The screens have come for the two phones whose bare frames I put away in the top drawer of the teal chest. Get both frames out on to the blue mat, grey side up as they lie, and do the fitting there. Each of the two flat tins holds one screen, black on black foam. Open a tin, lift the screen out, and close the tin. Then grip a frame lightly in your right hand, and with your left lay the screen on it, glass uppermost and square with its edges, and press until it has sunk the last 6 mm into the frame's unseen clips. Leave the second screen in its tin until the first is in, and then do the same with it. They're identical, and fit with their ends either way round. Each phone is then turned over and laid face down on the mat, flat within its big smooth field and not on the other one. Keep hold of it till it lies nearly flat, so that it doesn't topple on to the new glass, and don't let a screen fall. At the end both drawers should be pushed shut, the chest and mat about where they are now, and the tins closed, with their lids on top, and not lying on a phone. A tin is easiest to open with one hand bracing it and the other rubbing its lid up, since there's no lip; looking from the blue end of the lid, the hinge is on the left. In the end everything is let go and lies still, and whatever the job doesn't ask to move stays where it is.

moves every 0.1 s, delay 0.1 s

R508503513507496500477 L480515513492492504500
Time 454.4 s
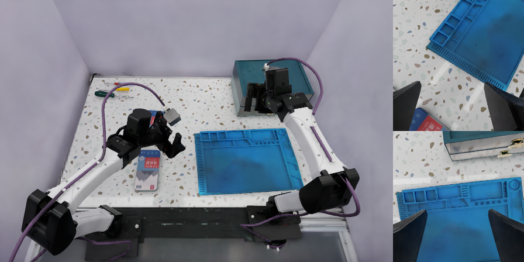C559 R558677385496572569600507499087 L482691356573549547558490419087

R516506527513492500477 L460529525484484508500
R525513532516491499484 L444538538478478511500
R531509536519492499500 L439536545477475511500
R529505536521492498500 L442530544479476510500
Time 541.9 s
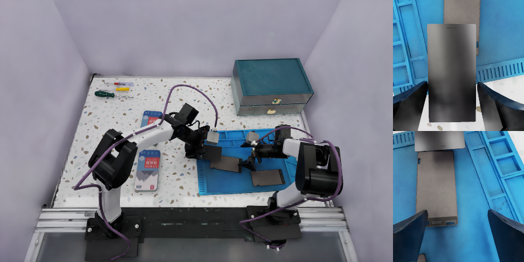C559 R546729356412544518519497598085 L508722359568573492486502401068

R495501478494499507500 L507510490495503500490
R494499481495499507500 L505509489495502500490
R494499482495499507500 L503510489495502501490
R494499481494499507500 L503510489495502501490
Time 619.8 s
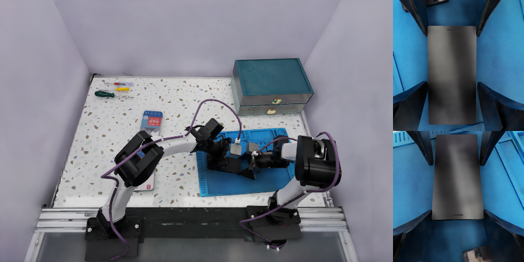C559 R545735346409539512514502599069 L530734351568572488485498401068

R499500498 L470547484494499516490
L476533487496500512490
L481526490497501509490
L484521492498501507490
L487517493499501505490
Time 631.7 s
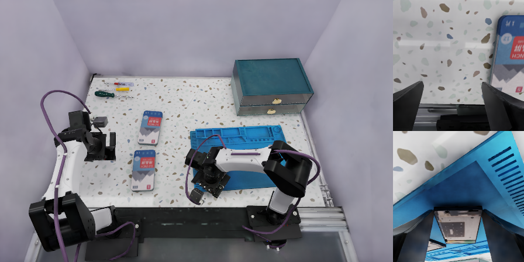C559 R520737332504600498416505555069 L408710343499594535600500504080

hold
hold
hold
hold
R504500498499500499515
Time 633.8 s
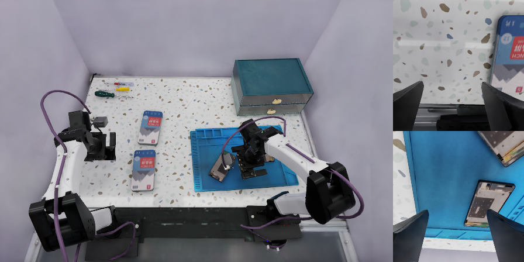C559 R562724342488599499485499599083 L408710343499594535600500504080

R548507509500530509500
R532517505500521507500
R518526501499513506500
R502531496498504505500
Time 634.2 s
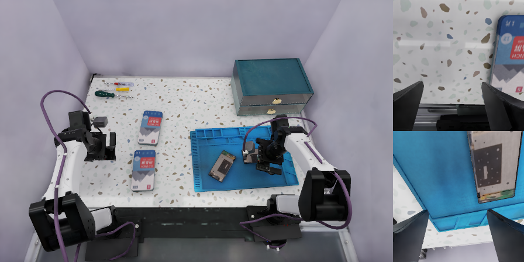C559 R577726344484599503516499599083 L408710343499594535600500504080

R495529493497501505500
R494522495499500505500
R494517496499500504500
R494512497500500504500
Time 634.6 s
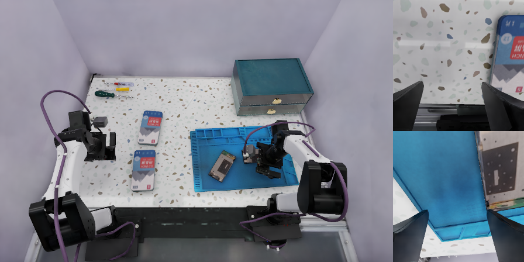C559 R578733342483598500516503599083 L408710343499594535600500504080

R493509497500500504500
R493507496500500504500
R493506495499500504500
R493506495499500503500
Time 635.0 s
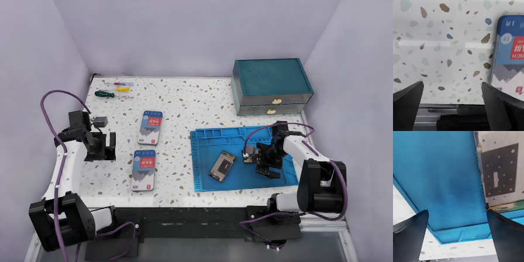C559 R578733343482598501516502599083 L408710343499594535600500504080

R494506495499500503500
R494505495499500503500
R496503497
R497501500
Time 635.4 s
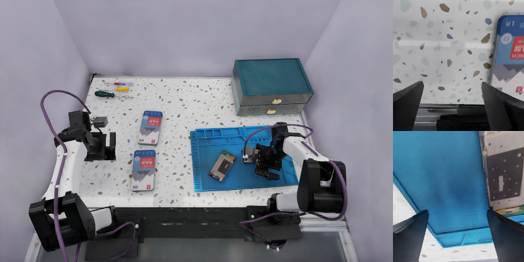C559 R576735341480598499516504599083 L408710343499594535600500504080

hold
hold
hold
hold
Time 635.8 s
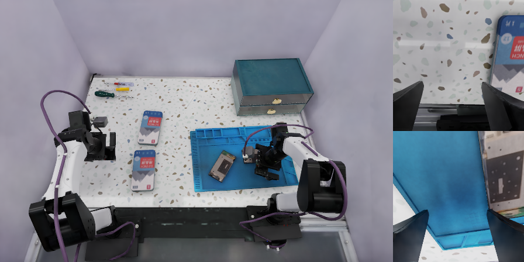C559 R576735341479598500516504599083 L408710343499594535600500504080

R501500499500500500460
R501500499500500500460
R501500499500500500460
R500500499500500500477
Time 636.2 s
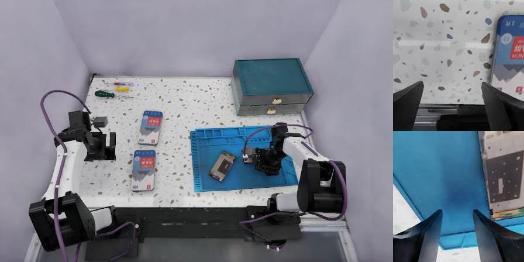C559 R576735341479598500516504599040 L408710343499594535600500504080

R500500499500500500482
R500500499500500500493
hold
hold
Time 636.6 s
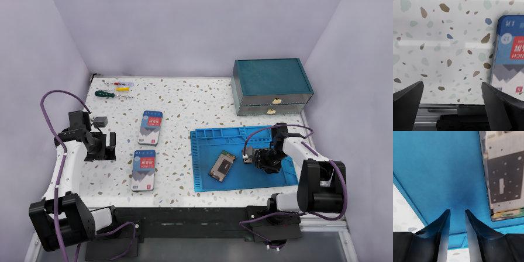C559 R576735341479598500516504599022 L408710343499594535600500504080

hold
R500502501
R500504500
R500507500
R500508501
R501508501
R502507501
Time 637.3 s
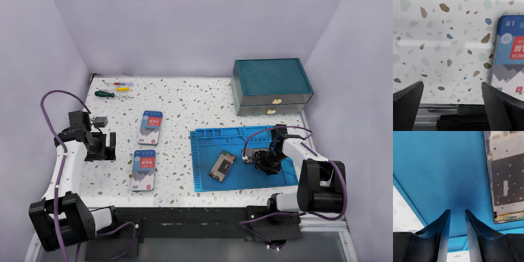C559 R576737340479598500516504599022 L408710343499594535600500504080

R505505499
R508504498
R509502496
R510502495
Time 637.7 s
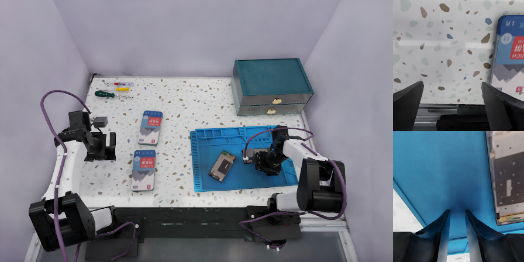C559 R577738340478598500518504598022 L408710343499594535600500504080

R511502493
R511502492499498498500
R510502492498498498500
R510502491498498498500
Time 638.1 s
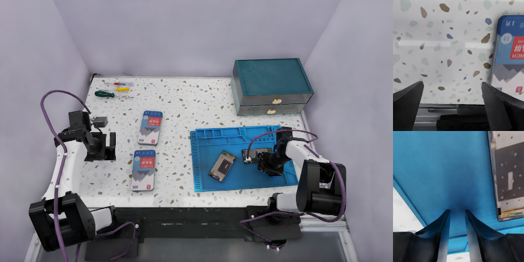C559 R579738339477597502518502598022 L408710343499594535600500504080

R511502490498498497500
R510502489497498497500
R508502490497498497500
R506502492497499497500
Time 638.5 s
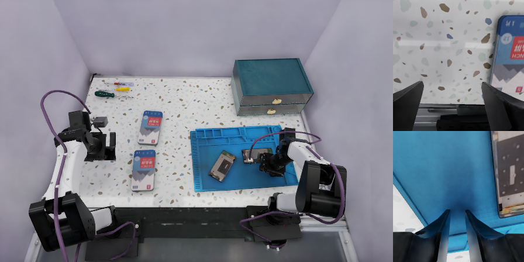C559 R580738339477597503517501599022 L408710343499594535600500504080

R506502492497499497500
R506502492497499497500
R506502493497499497500
R505502493497499497500
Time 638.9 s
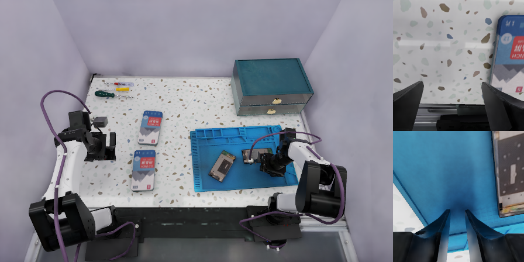C559 R581738339477597503516501599022 L408710343499594535600500504080

R504502493497500498500
R503502494497500499500
R502501494
R501501495
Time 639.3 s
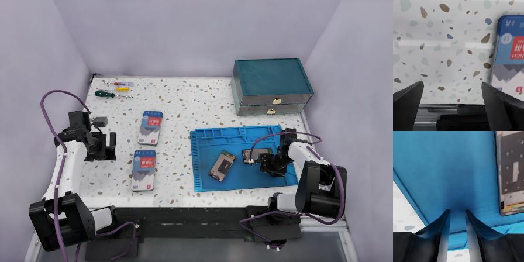C559 R582738338478598502516501599022 L408710343499594535600500504080

R500501495
R500501496
R500501496
R499501496
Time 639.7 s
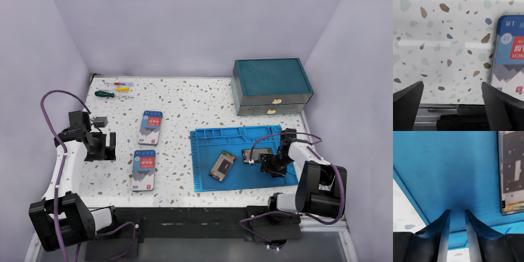C559 R582738338479598502516502599022 L408710343499594535600500504080

R502501495
R504501493
R506501492
R507501491
R507501491
R507502491
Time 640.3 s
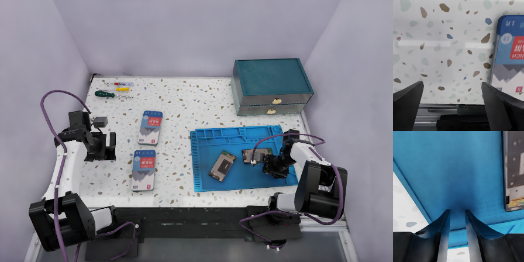C559 R584738337478598501517502599022 L408710343499594535600500504080

R507502492
R507502492
R507502492
R507502491
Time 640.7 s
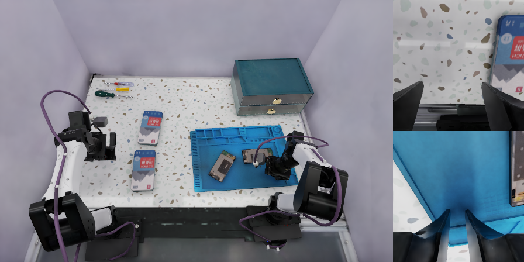C559 R586738335478597502517502599022 L408710343499594535600500504080

R505502492
R503502494
R501502495
R500502496
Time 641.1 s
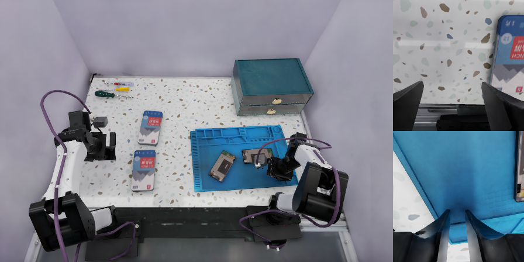C559 R587738334478598502516502599022 L408710343499594535600500504080

R500502496
R500502496
R500502496
R500502496
R503502495499503499500
R505502493499506499500
R508502492499508499500
R509502492499510499500
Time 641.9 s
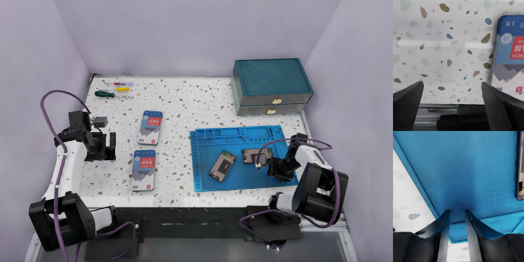C559 R588738333478598502519502598022 L408710343499594535600500504080

R509501492499511499500
R509501492499511499500
R509501492499512500500
R509501492499512500500
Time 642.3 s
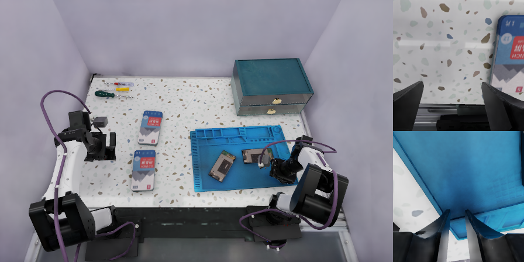C559 R591738332478598504527502596022 L408710343499594535600500504080

R509501493499512499500
R510501493498512499500
R508501495498510498500
R509501495498510498500
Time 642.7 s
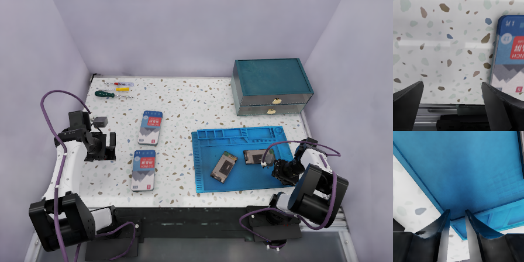C559 R593738330478597506535502593022 L408710343499594535600500504080

R510501494499511498500
R510501495499510498500
R511501494499510498500
R500500500500500500500
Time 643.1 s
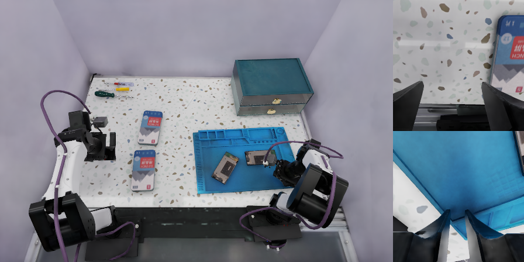C559 R594738329478597506539503592022 L408710343499594535600500504080

R500500500500500500500
R498500501
hold
R498493502
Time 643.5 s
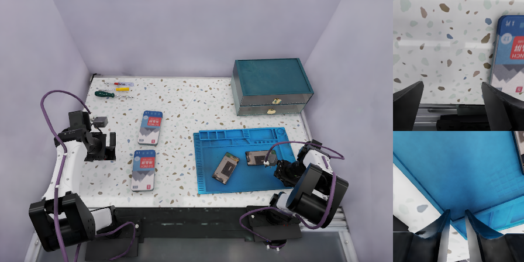C559 R594738329478597507541503591022 L408710343499594535600500504080

R496486504
R495475507
R494465511
R497468515503500499500
R499477515504501499500
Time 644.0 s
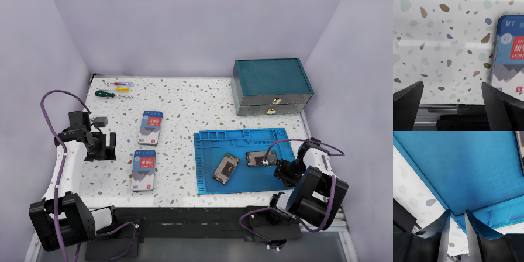C559 R593732328478597503538506592022 L408710343499594535600500504080

R499487511504502500500
R500491512504502500500
R501491515506501499500
R502491516506501499500
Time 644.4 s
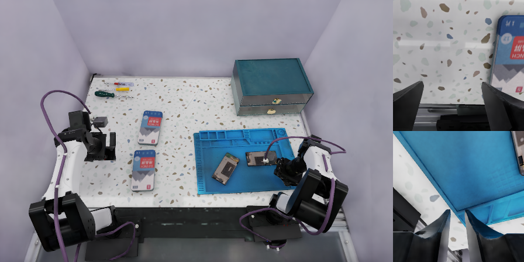C559 R592731327477597501539508592022 L408710343499594535600500504080

R502491515506501499500
R502493513505501499500
R500496508504500500500
R499499505
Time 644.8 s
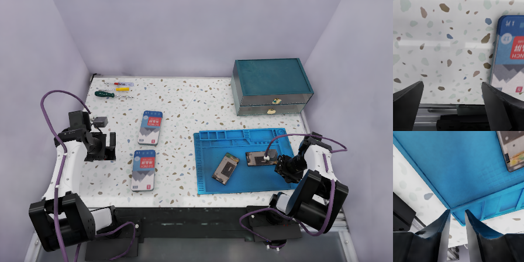C559 R593729330479598504540505592022 L408710343499594535600500504080

R499500503
R499501502
hold
hold
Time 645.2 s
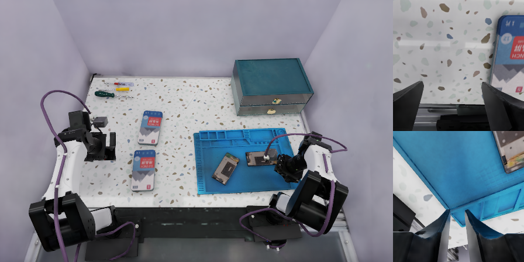C559 R592729330478597505540504592022 L408710343499594535600500504080

hold
hold
hold
hold
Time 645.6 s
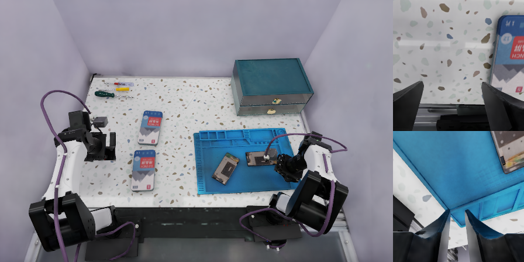C559 R592729331478597506540504592022 L408710343499594535600500504080

hold
hold
R501492505500507501540
R502483511501514502540
R503474516502521503540
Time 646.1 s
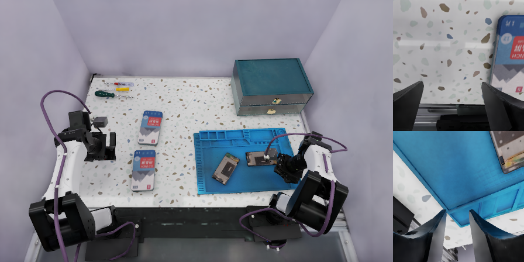C559 R593727332479597508543502590061 L408710343499594535600500504080

R502470518502525505525
R500472514501527506521
R499473512500528507509
R499473511499529508500
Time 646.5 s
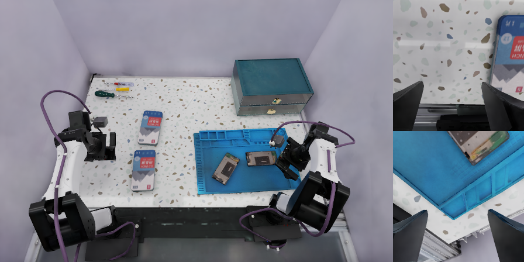C559 R595718339480596518561498579085 L408710343499594535600500504080

R499472513500529508500
R500472513500529508500
R499473513500529507500
R499482508499522506500
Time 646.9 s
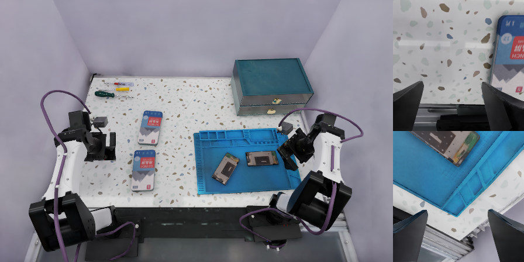C559 R595709345481595526578499562085 L408710343499594535600500504080

R498491503498515505500
R498498498497509504500
R498499497497505503500
R499498499498504502500
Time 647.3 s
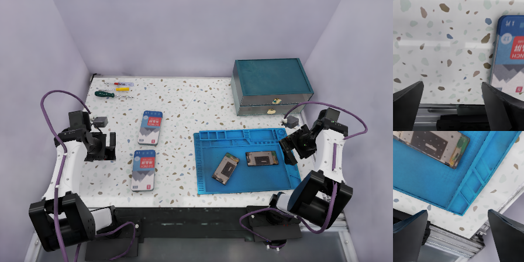C559 R595707346481594527584502554085 L408710343499594535600500504080

R500498500499503501500
hold
hold
hold
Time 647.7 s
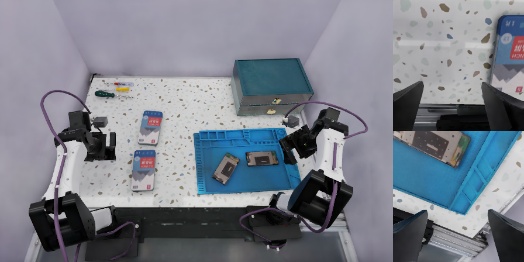C559 R595707346480594527586503551085 L408710343499594535600500504080

hold
hold
hold
hold
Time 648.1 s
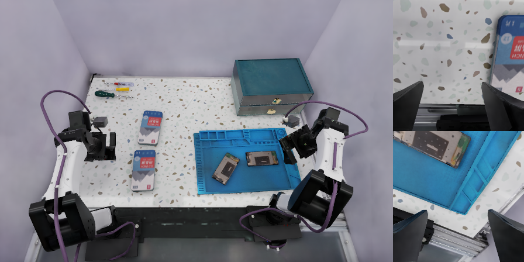C559 R595707346480594527586503551085 L408710343499594535600500504080

hold
hold
hold
hold
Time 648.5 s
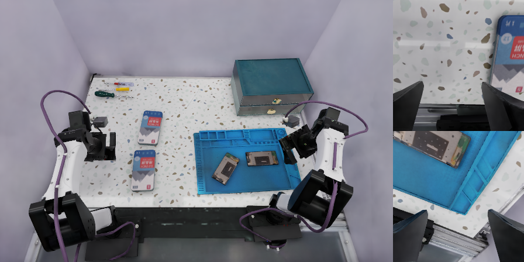C559 R595707346480594527586503551085 L408710343499594535600500504080

hold
hold
hold
hold
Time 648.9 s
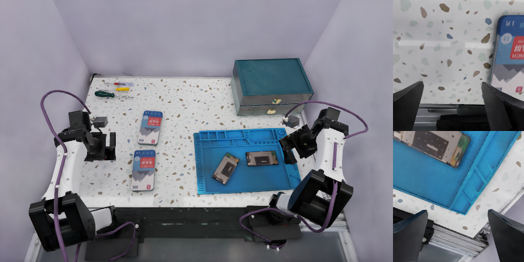C559 R595707346480594527586503551085 L408710343499594535600500504080

hold
hold
hold
hold
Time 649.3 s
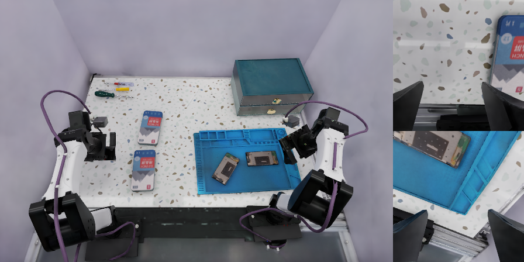C559 R595707346480594527586503551085 L408710343499594535600500504080

done
